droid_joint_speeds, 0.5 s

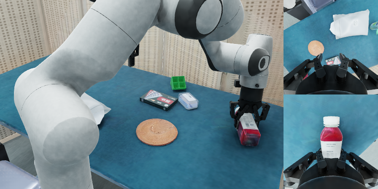R joints -23 46 3 -89 -14 126 -84, 610 -516 33, -19 -10 -98, 45 -89 0, 54. L joints -14 6 -24 -118 3 124 118, 449 -89 253, 0 0 -100, 37 93 0, 62. Camera -247 -615 622, 72 47 -51, 55 -84 0

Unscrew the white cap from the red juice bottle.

[-0.09, -0.27, 0.07, -0.19, 0.09, 0.04, -0.16, 0.83, 0.00, 0.00, 0.00, 0.00, 0.00, 0.00, 0.00, 0.27]
